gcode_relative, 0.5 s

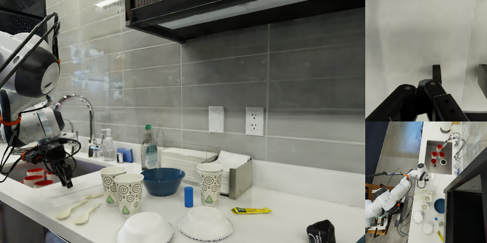R 496 547 15, 25 -3 -97, -2 100 -4, 37. Camera 109 -438 351, 74 67 -9, 67 -74 -1

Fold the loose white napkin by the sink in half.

G91 G1 X0.4 Y0.4 Z-0.2 A0.1 B0.1 C-0.3 S37.7
